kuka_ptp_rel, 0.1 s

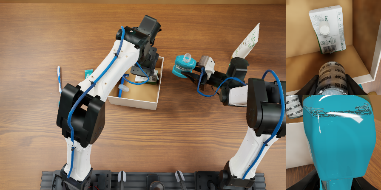R joints -4 121 45 47 -67 -30, 407 -125 77, 42 88 -20, 91 -42 5, 31. L joints -28 120 103 -63 9 -101, 387 17 124, 9 -22 -97, 95 -26 14, 31. Camera 31 37 927, 30 0 -95, 1 -100 0

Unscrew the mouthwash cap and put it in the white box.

R: PTP_REL {A1 -0.12, A2 0.94, A3 -0.37, A4 1.85, A5 0.13, A6 0.09}
R: GRIP(20.0)
L: PTP_REL {A1 -0.16, A2 0.10, A3 -2.53, A4 2.30, A5 -0.04, A6 0.02}
L: GRIP(20.3)
